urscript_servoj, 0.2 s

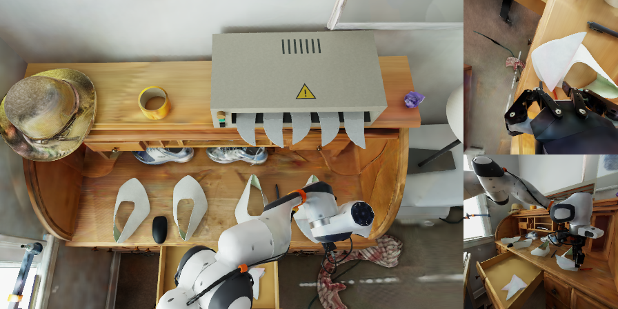R joints -6 59 -46 -84 53 124 -8, 556 -459 201, 6 1 -100, 85 52 6, 55. Camera 335 -145 1435, 34 8 -94, 16 -99 -2
servoj([-0.0980, 1.0327, -0.8074, -1.4581, 0.9168, 2.1574, -0.1449])
rq_move(97)

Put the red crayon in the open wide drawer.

servoj([-0.0827, 1.0033, -0.8253, -1.4722, 0.8975, 2.1464, -0.1511])
rq_move(94)
